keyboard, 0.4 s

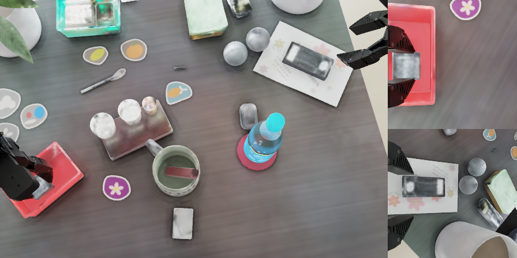R 332 848 423, -45 87 22, 45 0 89, 68. L -338 935 132, 14 98 -15, -75 0 -67, 40. Camera 967, 0 96 27, 100 0 0

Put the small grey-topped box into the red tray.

L> f2 z12
